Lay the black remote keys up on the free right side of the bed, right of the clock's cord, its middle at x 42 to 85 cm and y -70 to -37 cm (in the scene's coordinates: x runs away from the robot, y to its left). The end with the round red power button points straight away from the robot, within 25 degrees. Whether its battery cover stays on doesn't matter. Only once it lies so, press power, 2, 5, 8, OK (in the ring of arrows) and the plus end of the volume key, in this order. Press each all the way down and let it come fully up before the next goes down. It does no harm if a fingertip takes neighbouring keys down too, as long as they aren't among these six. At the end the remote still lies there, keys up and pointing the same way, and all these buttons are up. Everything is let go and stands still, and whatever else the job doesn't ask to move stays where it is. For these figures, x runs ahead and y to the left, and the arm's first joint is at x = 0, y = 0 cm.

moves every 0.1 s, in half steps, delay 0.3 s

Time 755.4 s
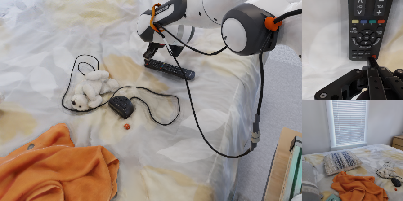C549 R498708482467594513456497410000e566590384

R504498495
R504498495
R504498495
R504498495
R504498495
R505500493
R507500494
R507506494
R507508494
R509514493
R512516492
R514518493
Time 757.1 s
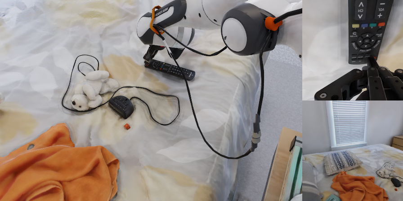C549 R498709481467594514456498410000e566590384

R504448500
R510442498
R538452482
R565464471493500497500
R596476459493500497500
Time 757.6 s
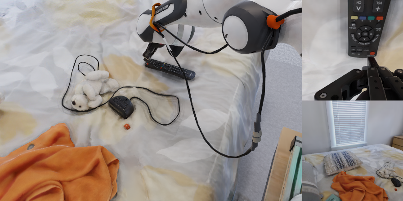C549 R497706482467593515456499410000e566589384

R614482453
R613490450
R605496447
R581504452
R559512460
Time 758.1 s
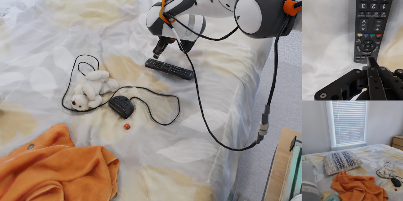C549 R510701480469594514456499410000e571578383

R530516471
R512520483
R499518491
R496516498
R497512503
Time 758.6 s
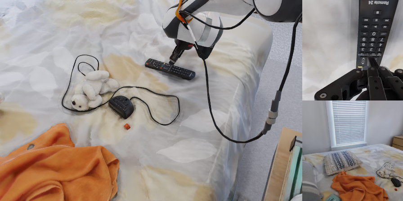C549 R523704473469594513456498410000e577571383

R497510507
R499508508
R498506510
R498506510
R496506509
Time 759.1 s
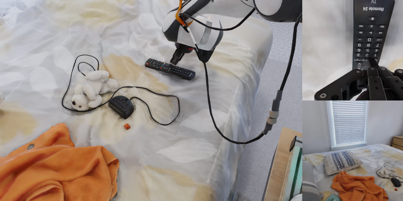C549 R524705472469594512457498410000e578571383

R496506509
R497504507
R497502507
R495500507
R495500507
R497500503
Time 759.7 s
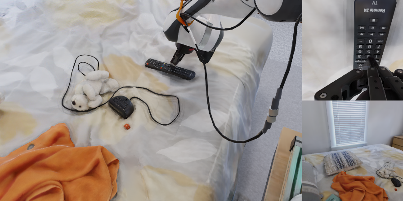C549 R524706472468594513456497410000e578572383

hold
hold
hold
hold
R501506498
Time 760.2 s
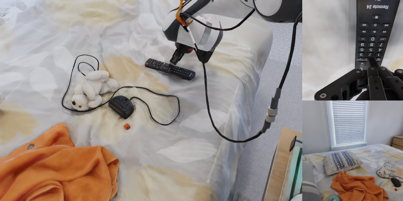C549 R523706473468594513456497410000e578573384

R501512498
R501518498
R501520498
R502520496
R504524491
R504524491
R504524491
R503496493
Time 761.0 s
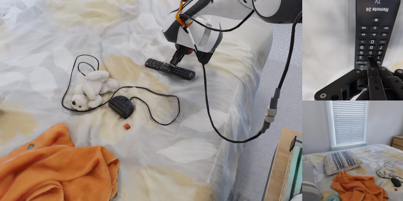C549 R523708473467594513456497410000e578573384

R505468493
R505462493
R505458493
R517466492
R527480488
R529496482
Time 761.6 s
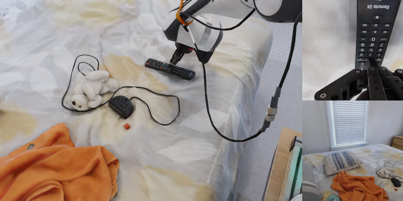C549 R523706473467593514456498410000e578573384

R526510481
R519512480
R512512481
R509508484
R507506488
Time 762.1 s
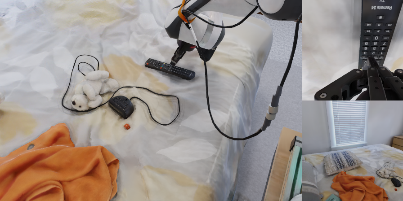C549 R525705474467593514455498410000e579572384

R507502490
R507500490
R506500492
R506500492
R506498492
